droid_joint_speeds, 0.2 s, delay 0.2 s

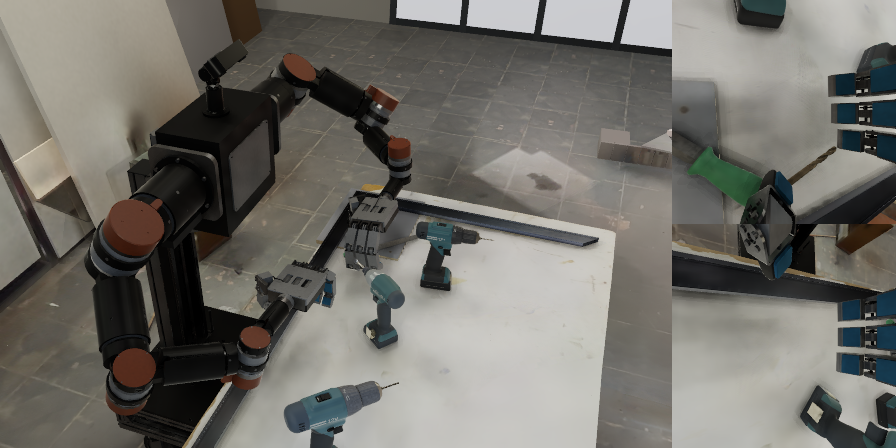R joints 145 -44 14 89 -17 46 -103, 306 -260 123, -7 3 -100, -59 -81 2, 75, tips -100 -53 143, -122 -144 145, -95 -162 142, -67 -177 139. L joints -146 -71 -23 74 38 47 94, 374 97 61, 10 -6 -99, 43 -90 9, 64, tips -101 56 141, -117 143 143, -83 148 140, -51 156 134. Camera 871 -1475 1294, -28 78 -56, 94 34 0

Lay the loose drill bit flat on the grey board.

[0.00, 0.00, 0.00, 0.00, 0.00, 0.00, 0.00, 0.46, 0.000, 0.000, 0.000, 0.000, 0.000, 0.000, 0.000, 0.000, 0.000, 0.000, 0.000, 0.000, 0.01, 0.12, 0.01, 0.11, -0.05, 0.00, 0.01, 0.56, 0.000, 0.000, 0.000, 0.000, 0.000, 0.000, 0.000, 0.000, 0.000, 0.000, 0.000, 0.000]
